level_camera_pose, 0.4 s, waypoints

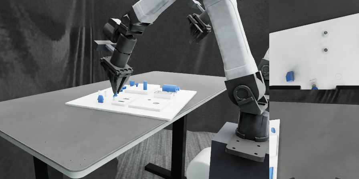R 290 -2 1075, -59 68 43, 58 -2 82, 73. L -65 171 760, -39 86 33, 65 0 76, 10. Camera 216, 0 21 98, 100 1 0
R573500519441568543558498582073 L484543440461586533565500576010

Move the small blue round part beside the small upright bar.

L483543440461586533565500576000
